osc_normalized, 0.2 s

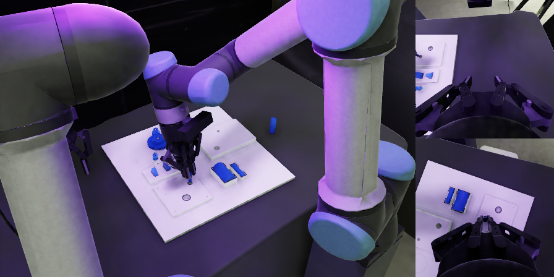R 364 -31 60, -24 -6 -97, -22 98 -1, 11. L 500 209 93, -47 6 -88, 12 99 0, 57. Camera -272 427 835, 59 -48 -65, -63 -77 0

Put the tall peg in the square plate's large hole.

[0.000, 0.002, -0.008, 0.000, 0.000, 0.000, 1.00, 0.000, 0.000, 0.000, 0.000, 0.000, 0.000, -0.35]
